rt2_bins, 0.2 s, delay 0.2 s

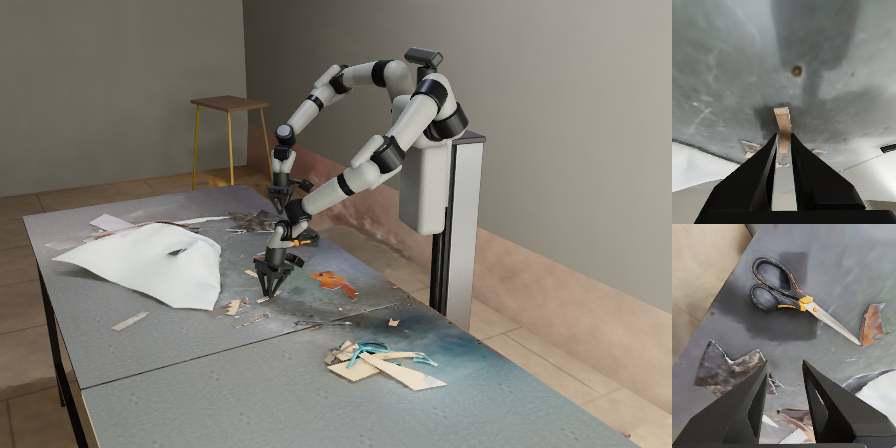R 366 -281 112, 0 -1 -100, 56 83 -1, 41. L 527 154 23, 23 12 -96, -51 86 -1, 16. Camera 907 1765 829, -32 -88 -34, -94 34 0

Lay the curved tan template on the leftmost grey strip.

0 128 128 128 128 128 128 138 148 155 130 130 118 117 227
